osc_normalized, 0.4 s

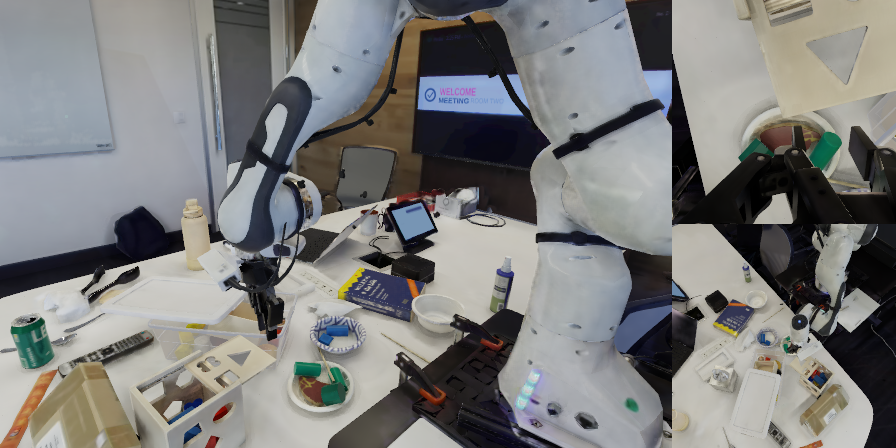R 452 226 182, -8 -1 -100, 98 -16 -8, 38. Camera -97 557 635, 69 -65 -33, -68 -74 3

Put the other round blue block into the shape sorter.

[0.049, -0.346, 0.002, -0.037, -0.131, -0.204, 0.13]
